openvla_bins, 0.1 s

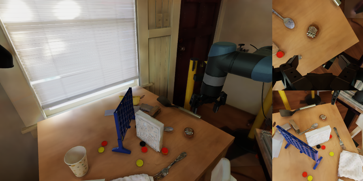R 316 96 609, 6 84 53, 100 -7 -1, 85. Camera 591, -6 -89 -46

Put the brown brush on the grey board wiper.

125 139 142 132 138 133 255
